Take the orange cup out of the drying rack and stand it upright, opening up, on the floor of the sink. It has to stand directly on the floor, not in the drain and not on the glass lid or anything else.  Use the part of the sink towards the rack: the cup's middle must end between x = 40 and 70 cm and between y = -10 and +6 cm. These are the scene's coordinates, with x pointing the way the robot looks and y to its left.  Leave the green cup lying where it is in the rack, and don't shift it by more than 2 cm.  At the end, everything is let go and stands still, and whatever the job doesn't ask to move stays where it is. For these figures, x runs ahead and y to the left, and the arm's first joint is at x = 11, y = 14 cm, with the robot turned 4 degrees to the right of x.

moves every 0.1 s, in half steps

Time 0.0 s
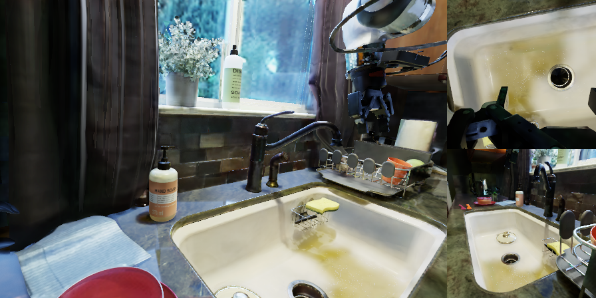C511 R601515386517596479410506456087e647422300

R521502517502498504494
R541502532504496506494
R564504551508496510490
R579504562509494512495
R585504564511492513500
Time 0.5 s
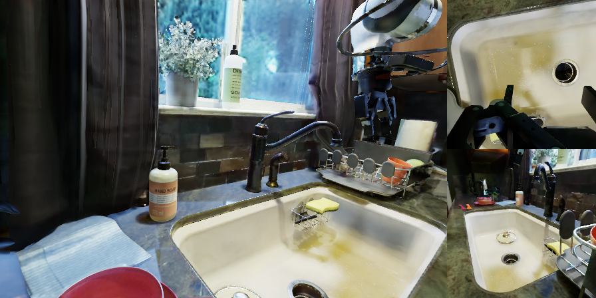C511 R608516393513597480410503456076e648422301

R585504562511492513494
R583502560513490513494
R581502560513490513500
R583502560513490513495
R583502560513490513495
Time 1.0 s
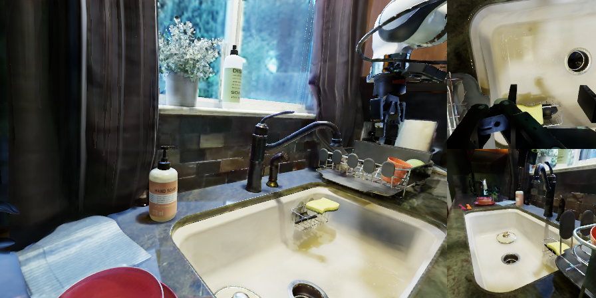C511 R623517404506599486412498453067e650422301

R583502562514490511500
R583504564514490511495
R583506566514490511495
R583506570512490511500
R581506572512490511494
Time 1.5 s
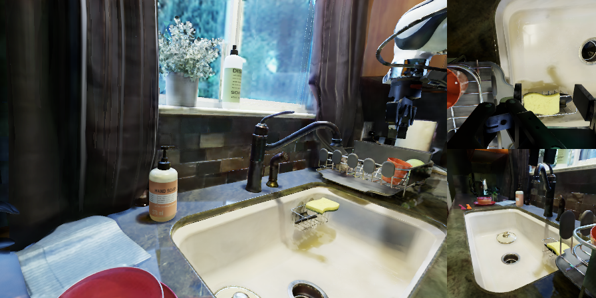C511 R638518414499600493414495449059e652422303

R579504576512492511494
R576502578509492512495
R574504578509492514495
R574504580509492514495
R574506582511492515500
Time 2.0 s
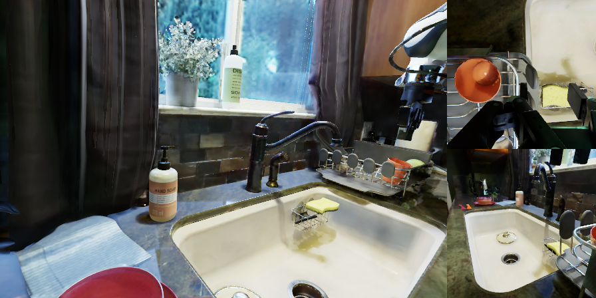C511 R653520425492600498417492445049e652422310

R574510582511492515494
R576512582511492515494
R574514580511492513495
R555510565508494508500
R549512560506494506495
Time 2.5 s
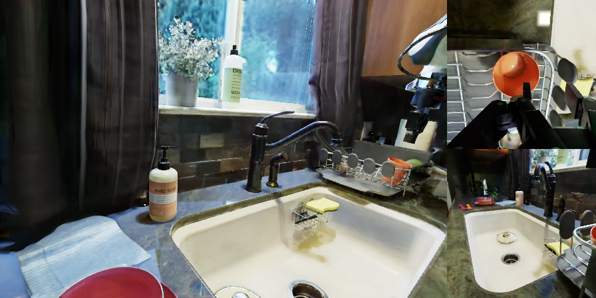C511 R666522435485599503419489442042e651423320

R541512556506496504495
R540510552506496504500
R538510548506496504500
R532506542506498502500
R528506537
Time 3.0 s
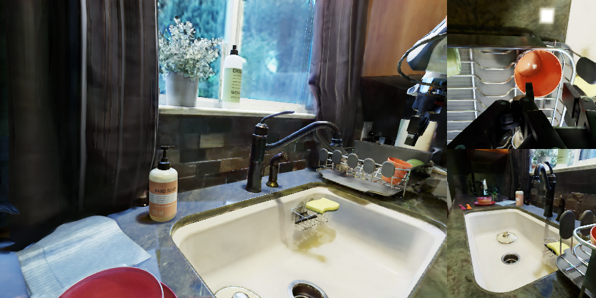C511 R672525440483599503420488441037e649425328

R522504533
R521504531
R521504531
R521504529
R521504529
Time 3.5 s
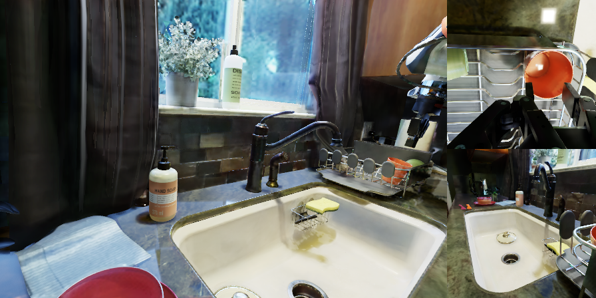C511 R674527442483599503420488441037e648426331

R517502527
R513500523
R509496520
R507494518
R505494518
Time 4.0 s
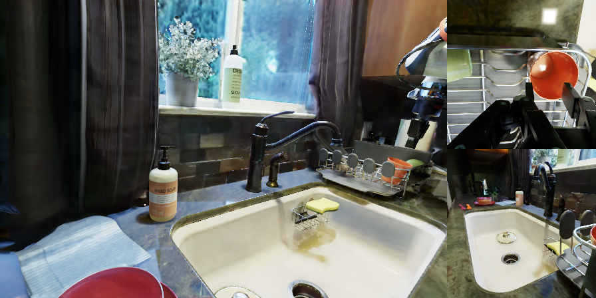C511 R675528443483599503420489441037e648427333

R505494518
R505496514
R506498510
R504500506
hold
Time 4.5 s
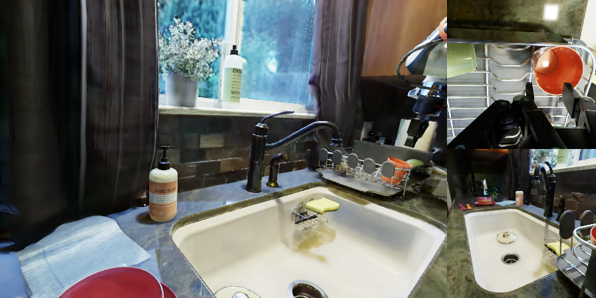C511 R676527446482598505421489440037e648427334

hold
hold
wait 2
R498522500504500502500
R500544504508500504500
R498568504510500504500
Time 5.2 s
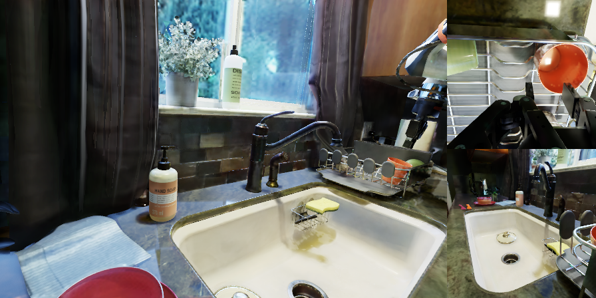C511 R676529447481598508421490440037e648427335

R498586502512500505500
R492584500508500504500
R486578497
R484562499
R482550499
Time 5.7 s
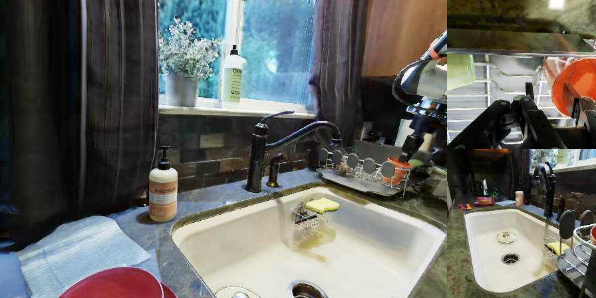C511 R676543448480597512421491440037e647429340

R484536499
R486526497
R488516495
R490510496
R490506494
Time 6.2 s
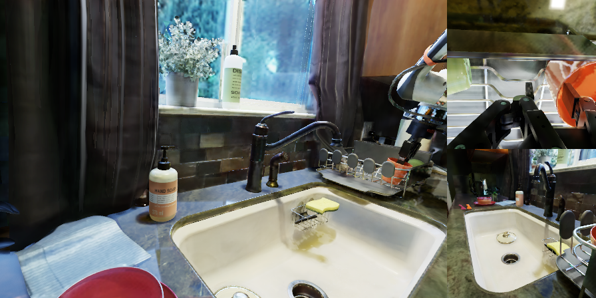C511 R675547449480597512421491440037e646431343

R490504494
R490504494502500500462
R488504493502500500462
R488504493502500502465
R490502492500500502475
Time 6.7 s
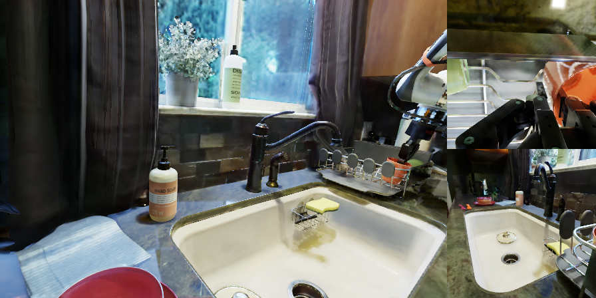C511 R674548449480597512421491440010e646431343

R494498494500500502485
R498494496502500500494
R500476496500500500495
R500458498500498500495
R500418498494498498495
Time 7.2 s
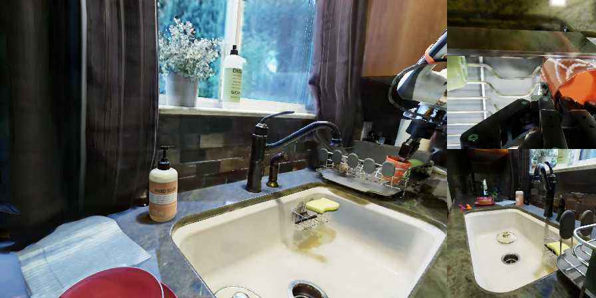C511 R674546449479597514421491440005e646430341

R502388494488498493495
R504366492475500487495
R506358492467504480495
R508376494465504478495
R508396498465506476495
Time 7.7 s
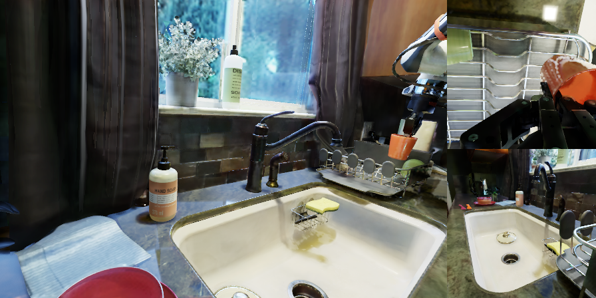C511 R673523448483599503422489438005e648427335

R510438500473506481495
R514472503481506485495
R518496503485506487495
R518506501487506487495
R518504499487506487495
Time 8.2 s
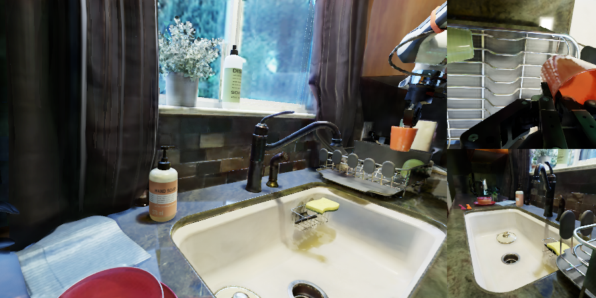C511 R673518448487599497422488439005e647428337

R518500499488506489495
R514498503492506492495
R508498504494504494495
R504498502
hold
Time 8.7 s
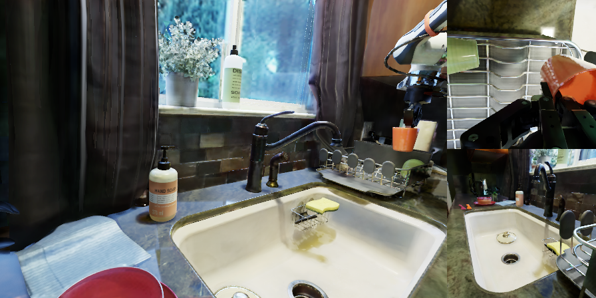C511 R674518448491599493420489442005e646429340

hold
hold
hold
hold
hold
R496500498
R496500498
R496500498
R496500498
R496500498
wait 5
R477500477
R456500460
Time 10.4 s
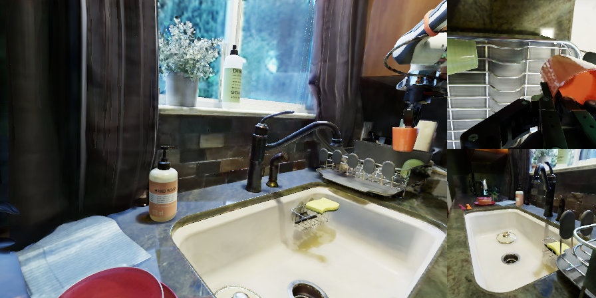C511 R673518447491599492420488441005e646429338

R439498443504500498495
R429498435506502496495
R425496430506502496495
R446498447506502498495
R448500448508502498495
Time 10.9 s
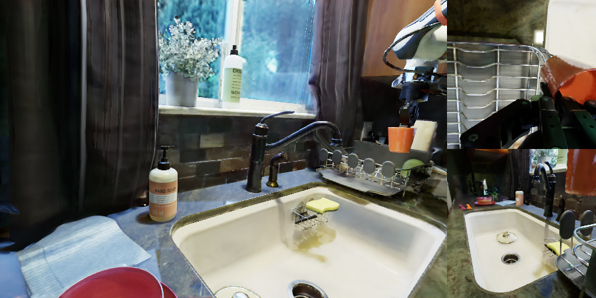C511 R661517436491599491421488440005e648424326

R448502448508504496495
R441504441506504496495
R454502456506504496495
R452500456506502496495
R450502454508504496495
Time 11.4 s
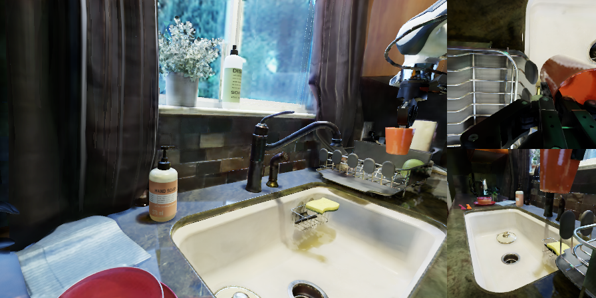C511 R651517426492599492421489440005e651423314

R456502460508504496495
R448510456508504496495
R446518451508504496495
R462516464506504496495
R462528464506504496495
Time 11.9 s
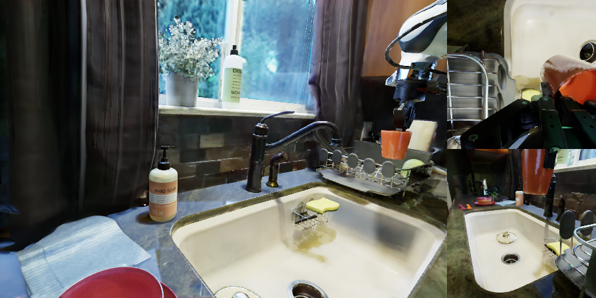C511 R641519416493600493421490440005e653422305

R460540464506504496495
R471534477506504496495
R469546477506504496495
R469556479506504496495
R479546487506504496495
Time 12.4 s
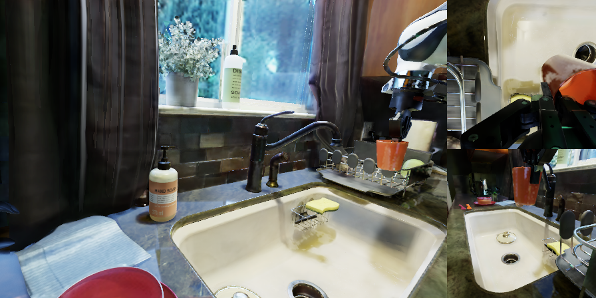C511 R634528409494600494420491440005e654422301

R481558487506504496495
R480566489506504496495
R486554495506504496495
R486566495506504496495
R488574499506504496495
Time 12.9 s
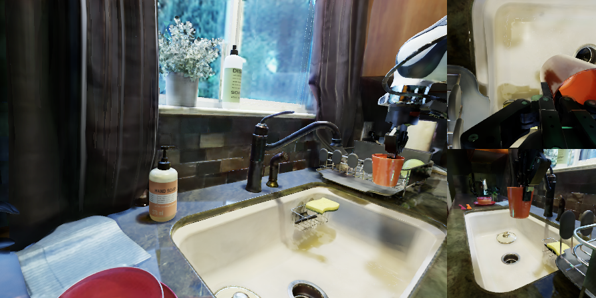C511 R630538405494600496420493440005e653422302

R490584502504504496495
R492596504502504496495
R494600508
R493606512
R493584514
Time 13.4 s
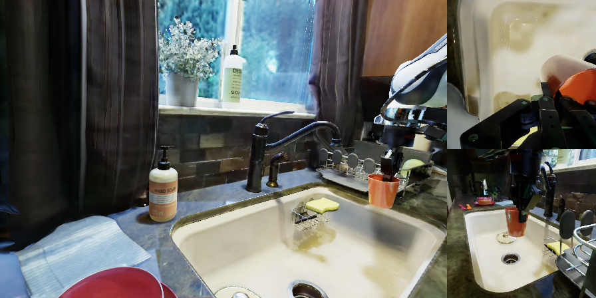C511 R629554403496600497421495439005e650422309

R495584516
R495588518
R497598518
R501584518
R505588518
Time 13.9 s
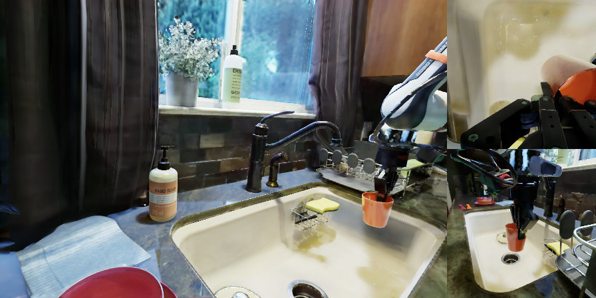C511 R627569402496600496419495441005e644423320

R507592522
R507602522
R509586520
R509592520
R505596522
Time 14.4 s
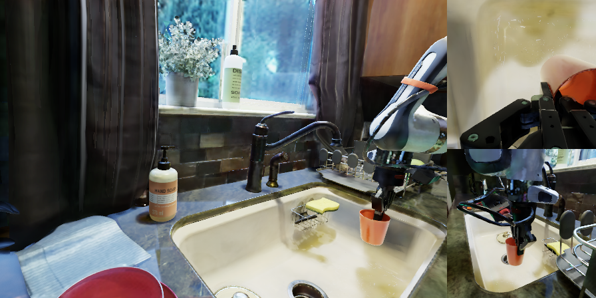C511 R627583401495600496419494442005e637427333

R503604526
R507590526
R511596527
R513600527
R511598527
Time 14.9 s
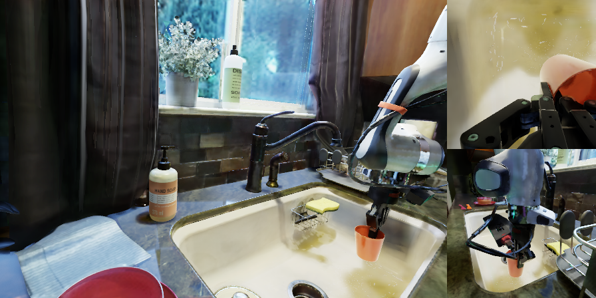C511 R627597402496600496419494441005e630435347

R511602525
R509604524
R507592524
R507580522
R507558520
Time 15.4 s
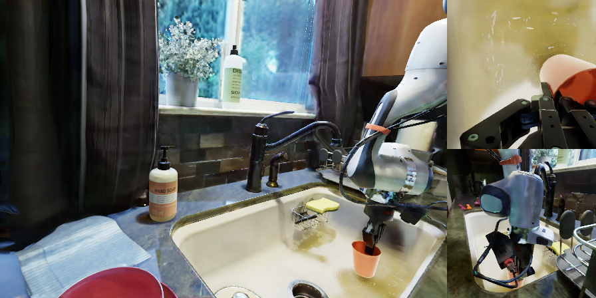C511 R627611402496600496420494441005e629444359

R505538520
R505524520504500500533
R505516518504500500533
R505514516504502500531
R505516514502502500522
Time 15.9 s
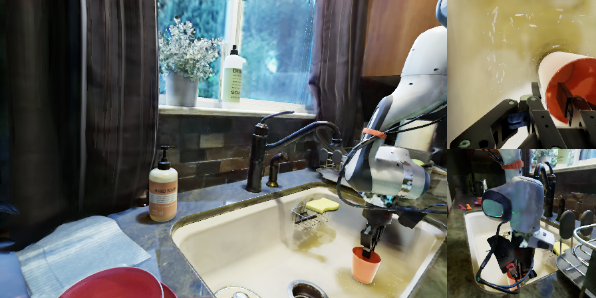C511 R627613403496600496420495441030e629446362

R505494512502502500512
R508470510
R506428506502500500540
R508388502500500500540
R502350494498500502540
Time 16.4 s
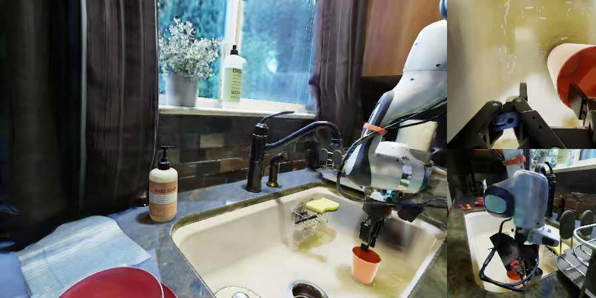C511 R629607408497600499420497441054e629443358

R497324482496500502538
R493360472496502502528
R492360462496504502519
R494362458496504502509
R498362460494504500500
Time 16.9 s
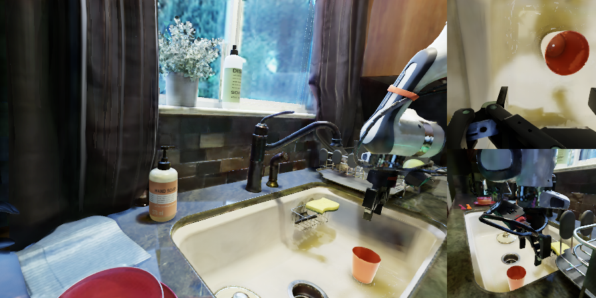C511 R628583409496600499421496439087e635429337

R498360464496506500500
R500398464496506500500
R502438464496506500500
R504474464496504500500
R505494468494504498500
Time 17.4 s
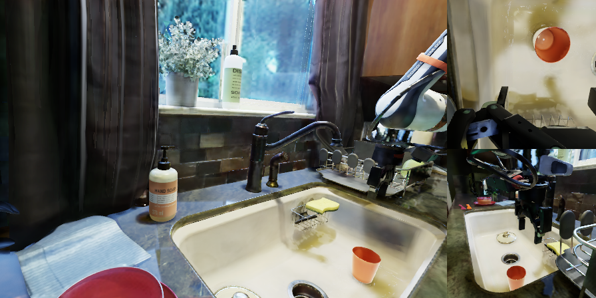C511 R628567408494600499421495440087e643424323

R507500472494504496500
R507500476494504496500
R505496480
R501494488
R498494492
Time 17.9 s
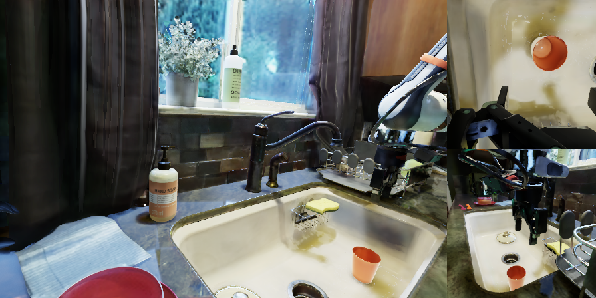C511 R629568405496600497420495441087e644423322

R498494498
hold
hold
hold
hold
